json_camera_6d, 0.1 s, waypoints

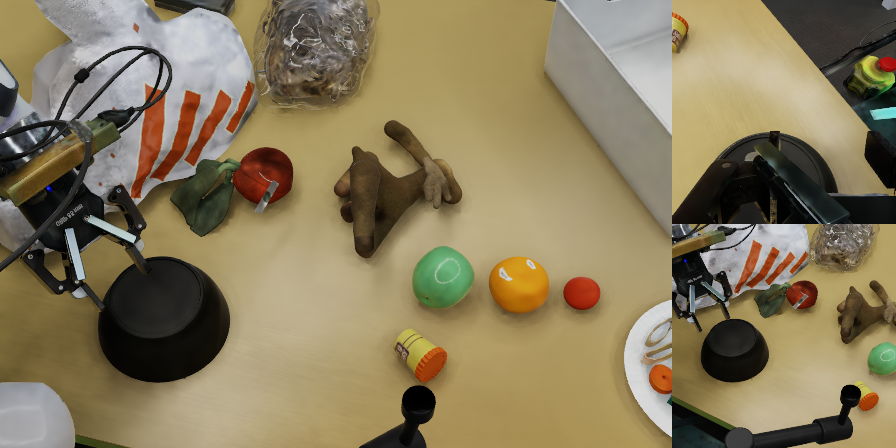R -247 73 1150, 56 80 23, -68 60 -42, 61. Camera 1124, 0 -59 -81
{"arm": {"position": [-0.247, 0.073, 1.150], "rotation": [0.470, -0.078, -0.879, -0.683, 0.599, -0.418], "gripper": 0.061}}

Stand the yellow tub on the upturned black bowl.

{"arm": {"position": [-0.187, 0.054, 1.169], "rotation": [0.417, -0.015, -0.909, -0.774, 0.518, -0.364], "gripper": 0.062}}
